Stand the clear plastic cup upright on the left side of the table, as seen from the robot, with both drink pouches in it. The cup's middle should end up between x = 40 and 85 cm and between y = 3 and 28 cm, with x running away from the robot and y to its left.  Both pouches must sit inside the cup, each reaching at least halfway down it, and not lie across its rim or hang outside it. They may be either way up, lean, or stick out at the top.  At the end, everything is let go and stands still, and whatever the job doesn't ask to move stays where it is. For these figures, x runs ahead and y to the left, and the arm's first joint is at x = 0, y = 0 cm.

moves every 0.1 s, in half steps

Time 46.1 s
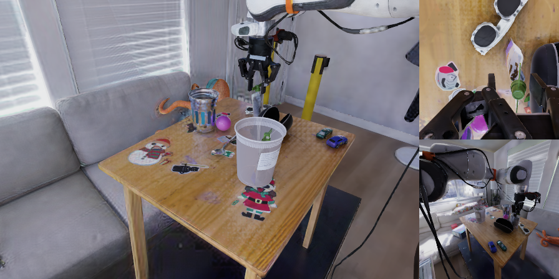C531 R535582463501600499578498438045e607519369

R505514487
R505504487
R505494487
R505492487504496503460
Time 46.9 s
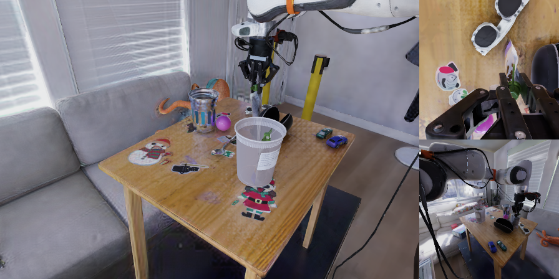C531 R535582463500600500579499438019e608518368

R505502487502498500481
R509506487500498500481
R510510490500498498481
R511512496
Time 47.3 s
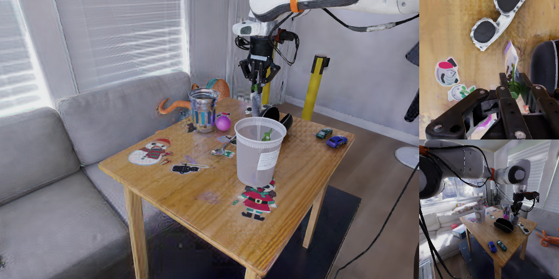C531 R535581461500600500579500439019e609516367

R508510500
R504504503
R501502504
R499502504
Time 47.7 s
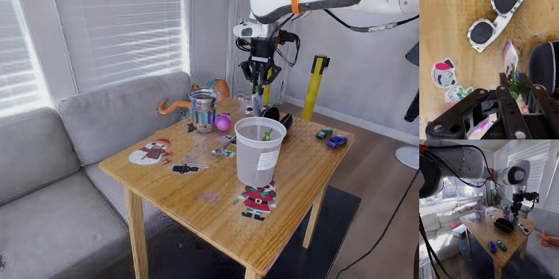C531 R536582461500600500579500439019e610515366

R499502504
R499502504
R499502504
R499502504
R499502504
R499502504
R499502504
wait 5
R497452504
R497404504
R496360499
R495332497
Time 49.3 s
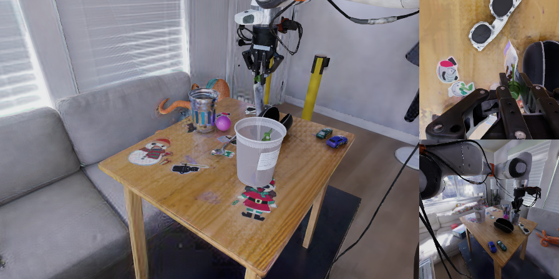C531 R537570461501600500579500439019e609516367

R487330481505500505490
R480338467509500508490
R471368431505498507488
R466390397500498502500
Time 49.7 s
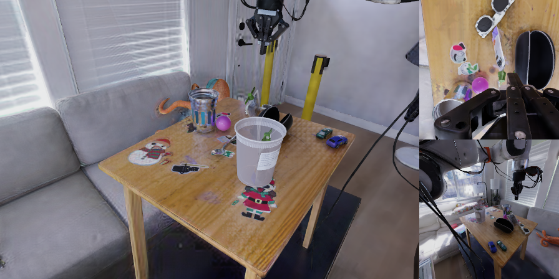C531 R535547457497600504580504441000e608518368

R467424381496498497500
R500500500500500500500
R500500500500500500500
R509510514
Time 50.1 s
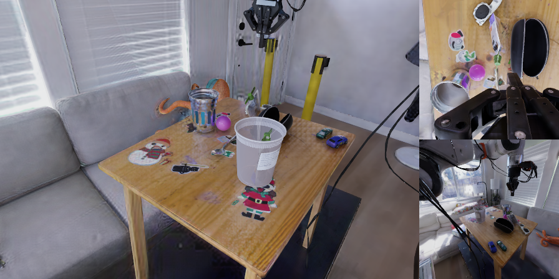C531 R534543452498600503581504442000e608517367

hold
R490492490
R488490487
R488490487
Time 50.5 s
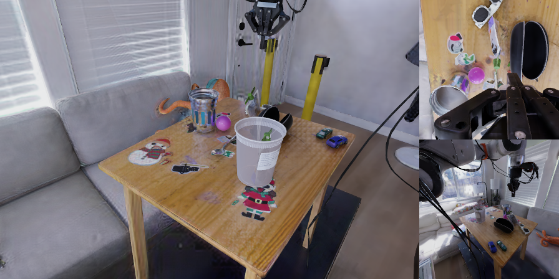C531 R534544452498600503581503441000e608517367

R490492488
R492492490
R495494493
R499496496
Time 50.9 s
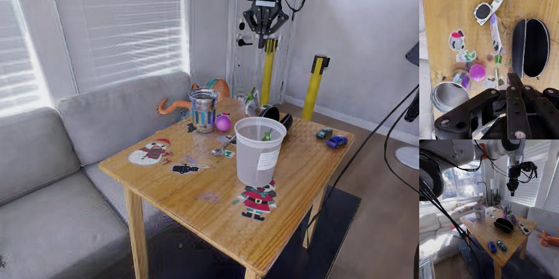C531 R533543451497600504582504442000e607517367

hold
hold
hold
hold
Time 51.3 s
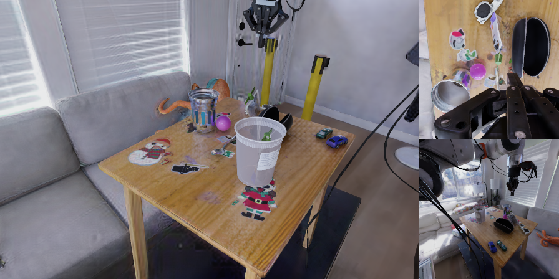C531 R533543451497600503582504442000e607517367

hold
hold
hold
hold
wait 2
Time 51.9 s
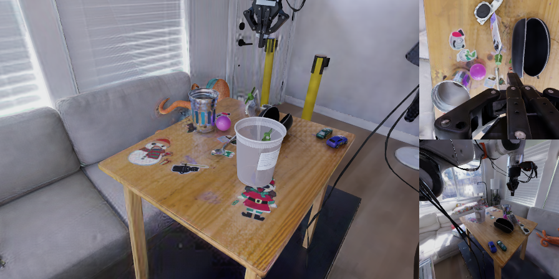C531 R533543451497600503581504442000e608517366

R495518493511502494540
R494520491513500495540
R493536482527500487540
R495546474538500481533
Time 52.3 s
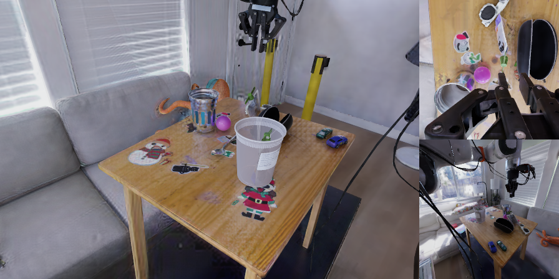C531 R530546451499599511581507442026e609513361

R497556467545500478523
R498562459549500477514
R500564459549500477505
R503564464551498478500
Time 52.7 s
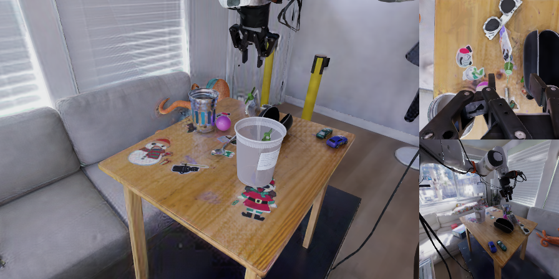C531 R527554448508595531581511443045e613506351

R502558468549498479500
R502540478538498485500
R500530482533498488500
R498518491531498490500
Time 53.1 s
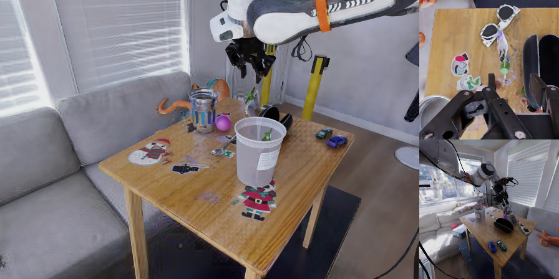C531 R527563443517586548582514445045e615503345

R495512495530496492500
R491510494526496493500
R489504496522496494500
R489500496517496497500
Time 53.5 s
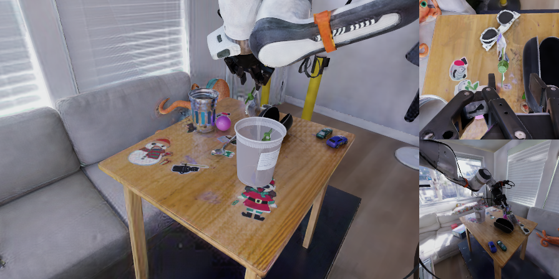C531 R527568441521580557583517446045e616502343

R488498498513496498500
R488498500510496500500
R488494500508496500500
R485492501508496500500
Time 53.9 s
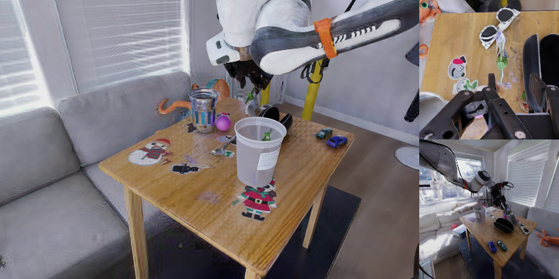C531 R526570440521579558583517447045e616502342

R485488501508496500500
R487486504510496500500
R487484505510496500500
R489484506508496500500
